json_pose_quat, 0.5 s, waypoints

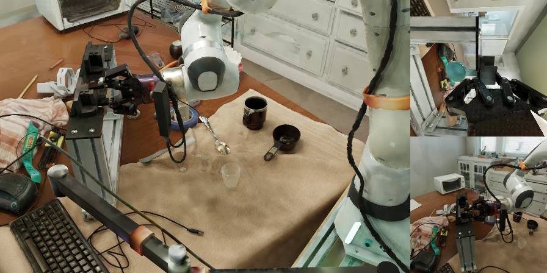R 653 201 292, 72 69 -7, 5 4 100, 46. Camera -118 763 948, 46 -60 -65, -79 -61 0
{"arm": {"position": [0.653, 0.201, 0.292], "rotation": [0.266, 0.289, 0.671, 0.629], "gripper": 0.046}}

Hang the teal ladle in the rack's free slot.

{"arm": {"position": [0.656, 0.202, 0.289], "rotation": [0.267, 0.301, 0.670, 0.623], "gripper": 0.006}}
